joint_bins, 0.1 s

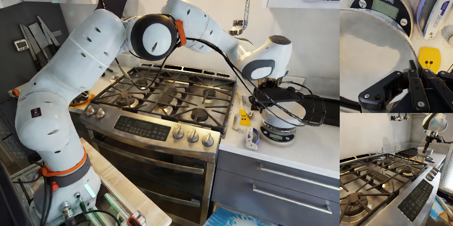R joints -17 49 -12 -73 24 133 -76, 736 -320 110, 25 3 -97, -58 80 -13, 6. Camera -70 -522 633, 58 57 -59, 68 -73 -3

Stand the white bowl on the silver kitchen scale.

128 129 128 129 128 128 128 0
